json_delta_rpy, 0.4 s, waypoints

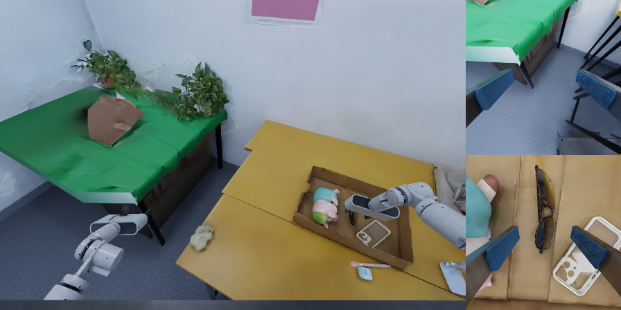R 552 -568 59, 36 -15 -92, -40 -92 0, 75. L 525 419 119, 75 2 -66, 3 -100 0, 94. Base. Camera 60 0 896, 73 0 -68, 0 -100 0

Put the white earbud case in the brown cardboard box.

{"right": {"position": {"x": -69.5, "y": 16.4, "z": 53.8}, "rotation": {"roll": 2.2, "pitch": 5.3, "yaw": 4.1}, "grip": 0.78}, "left": {"position": {"x": 0.1, "y": -0.2, "z": 0.2}, "rotation": {"roll": 0.0, "pitch": -0.1, "yaw": -0.1}}}
